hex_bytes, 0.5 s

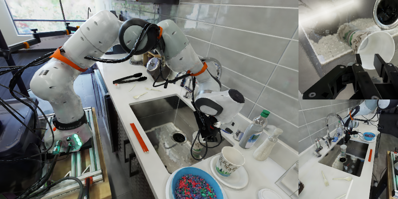R 344 614 569, -2 97 26, -8 -26 96, 28. Camera 774, 3 55 83, 100 -5 0

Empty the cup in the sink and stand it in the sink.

7F279C97F800800800B00
